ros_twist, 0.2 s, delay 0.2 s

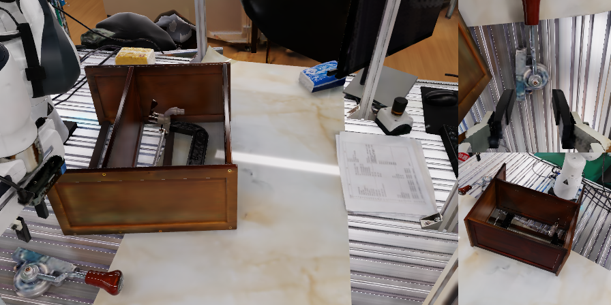R 278 -420 214, -12 2 -99, -8 -100 -1, 43. Camera 695 -801 782, -14 73 -67, 98 19 0

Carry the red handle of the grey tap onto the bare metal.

twist: {linear: {x: 0.000, y: 0.001, z: -0.002}, angular: {x: -0.01, y: 0.01, z: -0.01}}
gripper: {position: 0.044}
